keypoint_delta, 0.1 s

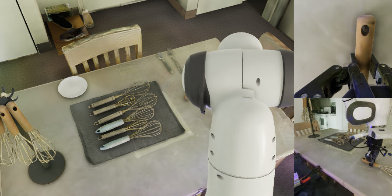R 360 941 612, 9 100 2, -24 0 97, 24. Camera 958, 0 77 63, 100 0 0

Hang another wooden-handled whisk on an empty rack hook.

R498478498494499524505499478
